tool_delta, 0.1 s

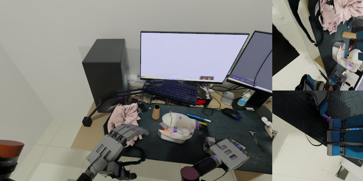R 431 726 293, 7 100 -1, -98 8 17, 12, tips -99 -69 134, -91 -98 127, -59 -104 114, -34 -120 111. L -22 589 216, 42 91 0, 10 -5 99, 145, tips -105 36 147, -158 206 126, -127 221 126, -95 235 127. Base. Camera 743, -1 66 75, 100 1 0

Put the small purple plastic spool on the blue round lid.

R500492492500500500499t500500500i500500500m500500500r500501499 L500500500500500500499t500500500i500500500m500500500r500500500 B500500500
